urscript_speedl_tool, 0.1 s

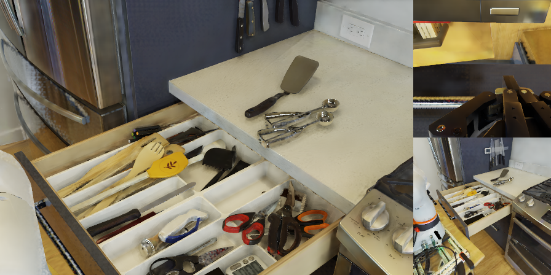R -397 746 726, 29 93 22, -62 1 78, 0. Camera 670, 0 58 82, 100 0 0

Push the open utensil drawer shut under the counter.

speedl(in_tool([0.011, -0.002, 0.024, 0.00, 0.00, 0.00]), a=5)
rq_move(255)
